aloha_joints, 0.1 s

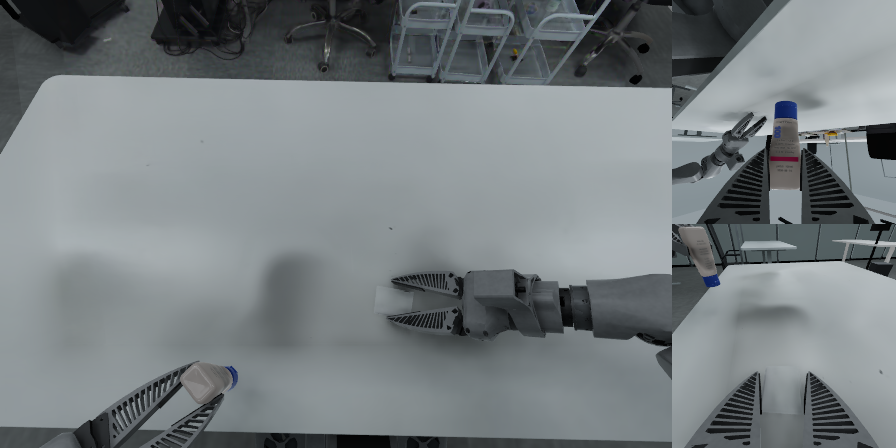R joints -74 -50 -29 -94 20 -10 57, 465 -63 17, 16 81 -57, 98 -20 0, 58. L joints 153 40 -33 -128 145 5 38, 329 217 136, 66 -67 -35, 71 70 -1, 42. Camera 338 52 589, 44 -1 -90, 0 -100 1
[2.676, 0.696, -0.577, -2.236, 2.527, 0.079, 0.671, 0.35, -1.283, -0.867, -0.514, -1.641, 0.349, -0.177, 0.992, 0.49]

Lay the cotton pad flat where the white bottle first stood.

[2.676, 0.696, -0.577, -2.236, 2.527, 0.079, 0.671, 0.00, -1.286, -0.865, -0.514, -1.636, 0.348, -0.169, 0.991, 0.43]
